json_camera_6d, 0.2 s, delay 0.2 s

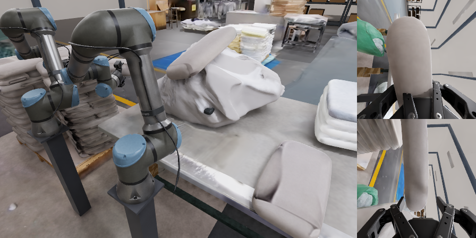R -345 -305 1284, 9 -54 84, -1 -84 -54, 87. L -651 -365 1418, 97 8 -24, -6 -85 -53, 50. Camera 685, -1 -84 -54
{"right": {"position": [-0.345, -0.305, 1.284], "rotation": [-0.996, -0.039, 0.076, -0.008, -0.840, -0.542], "gripper": 0.087}, "left": {"position": [-0.651, -0.365, 1.418], "rotation": [0.245, -0.523, 0.816, -0.064, -0.849, -0.525], "gripper": 0.050}}

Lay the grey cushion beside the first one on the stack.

{"right": {"position": [-0.346, -0.298, 1.273], "rotation": [-0.996, -0.040, 0.074, -0.007, -0.840, -0.543], "gripper": 0.087}, "left": {"position": [-0.651, -0.365, 1.418], "rotation": [0.245, -0.525, 0.815, -0.063, -0.847, -0.527], "gripper": 0.010}}
